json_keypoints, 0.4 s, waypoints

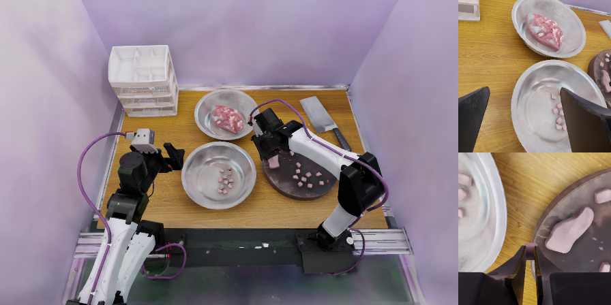R 301 -92 114, 35 23 -91, 51 -86 -2, 9. L 250 236 247, 94 -25 -25, -17 -94 30, 86. Camera -169 45 965, 50 -1 -87, -1 -100 0
{"right": {"points": [259.1, -119.1, 222.9, 293.3, -79.2, 114.0, 308.2, -104.5, 113.4]}, "left": {"points": [138.3, 265.8, 277.5, 241.5, 186.2, 263.3, 259.5, 285.3, 231.5]}}

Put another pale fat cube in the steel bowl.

{"right": {"points": [234.6, 29.7, 201.8, 277.1, 62.4, 94.0, 286.3, 44.7, 94.1]}, "left": {"points": [138.3, 265.8, 277.4, 241.4, 186.1, 263.3, 259.5, 285.2, 231.6]}}
